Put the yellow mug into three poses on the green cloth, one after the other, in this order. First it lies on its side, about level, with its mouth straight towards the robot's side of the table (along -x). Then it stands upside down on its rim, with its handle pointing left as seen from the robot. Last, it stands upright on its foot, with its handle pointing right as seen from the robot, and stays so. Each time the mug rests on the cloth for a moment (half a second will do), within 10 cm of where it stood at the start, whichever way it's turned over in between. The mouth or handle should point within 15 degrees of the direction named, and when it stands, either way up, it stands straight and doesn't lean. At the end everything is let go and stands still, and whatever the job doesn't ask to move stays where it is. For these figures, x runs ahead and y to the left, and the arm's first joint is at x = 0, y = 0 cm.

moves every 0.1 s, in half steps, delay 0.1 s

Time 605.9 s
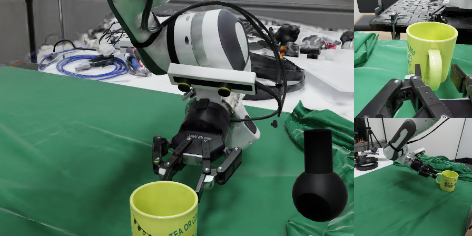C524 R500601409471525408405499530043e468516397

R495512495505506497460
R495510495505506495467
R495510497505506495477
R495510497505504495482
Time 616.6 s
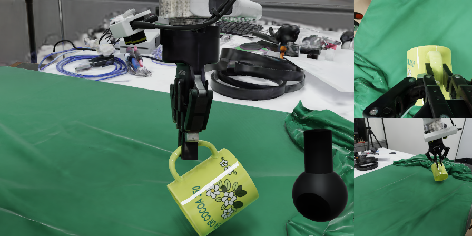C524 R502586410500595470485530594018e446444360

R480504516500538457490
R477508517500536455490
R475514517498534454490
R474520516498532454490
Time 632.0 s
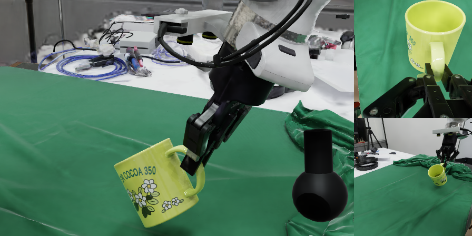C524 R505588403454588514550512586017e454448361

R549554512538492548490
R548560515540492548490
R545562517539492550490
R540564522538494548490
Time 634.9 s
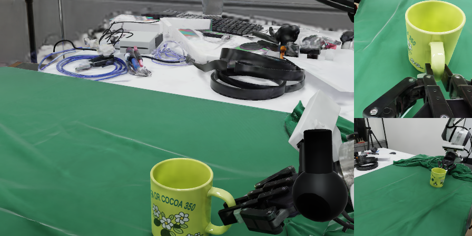C524 R515604403420549534539500592017e488483366

R497496497498502500528
R497496497500500500528
R499502498499500498519
R511500490499500498510
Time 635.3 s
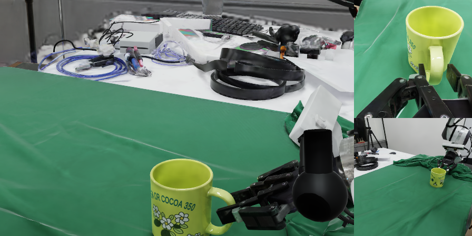C524 R515602403420549535539500592040e488482365

R522496485
R542476477
R560454471
R569430469
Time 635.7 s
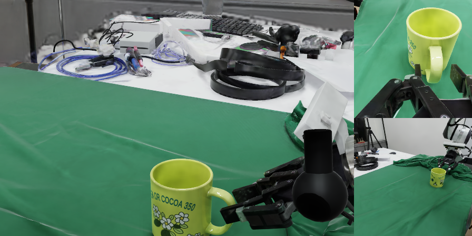C524 R518598402421549536541499591046e488480363

R569414467
R558414473496494499500
R544420478496494499500
R528454486494492499500
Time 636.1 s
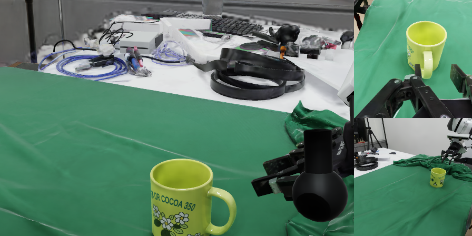C524 R527584398421548538542498591046e489477359

R515482489494492499500
R508506494494492499500
R504516493494492499500
R504518493494492499500
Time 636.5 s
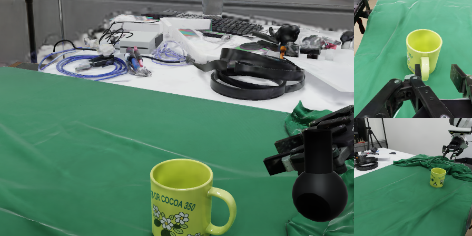C524 R528580398421549538542498591046e488475358

R503518495494494499500
R505516497496494499500
R506514501
R506512501
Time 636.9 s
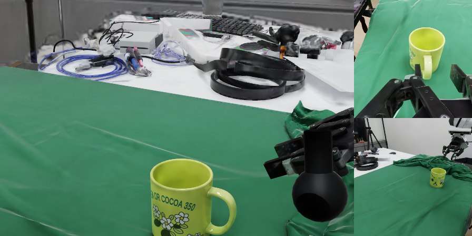C524 R528581397421549536541499591046e488476358

R503508503
hold
hold
R500496498
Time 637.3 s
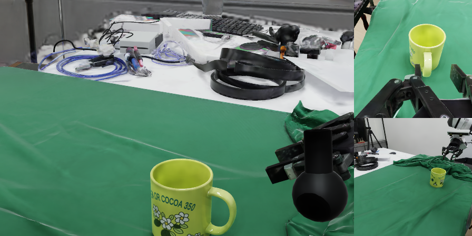C524 R529583397420550534539500592046e489478359

R499494498
R499496498
R499496498
R499496498
R499496498
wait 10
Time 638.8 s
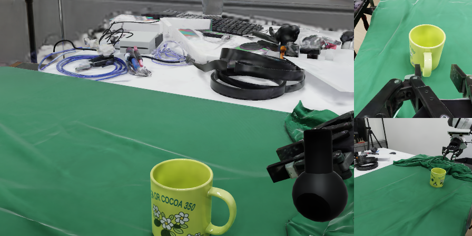C524 R529582397420550534539500592046e489477359

hold
hold
hold
hold
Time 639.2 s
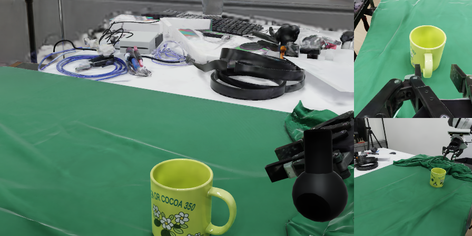C524 R528582397420549534539500592046e489477359

done
